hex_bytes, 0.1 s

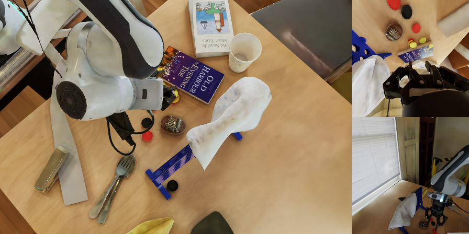R -23 814 310, 46 79 40, -59 -6 80, 50. Camera 941, 0 97 26, 100 0 0

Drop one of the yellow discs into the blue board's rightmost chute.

84C7FB85E7B67CD78B6EC
